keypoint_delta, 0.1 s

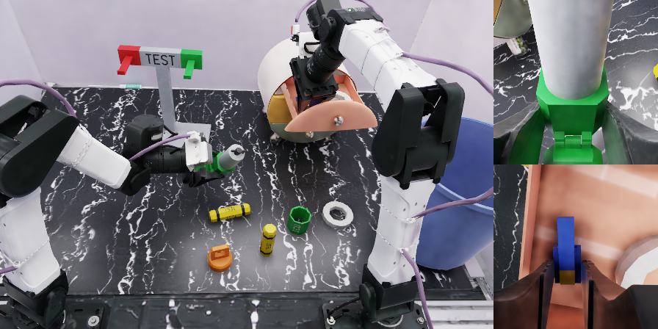R 169 505 684, -17 88 44, 94 1 35, 21. L -28 610 578, 95 19 23, 12 48 -87, 46. Camera 708, 4 72 69, 100 -6 0

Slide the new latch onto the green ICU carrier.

R501452497519496515479495501 L500500500499495509501505491
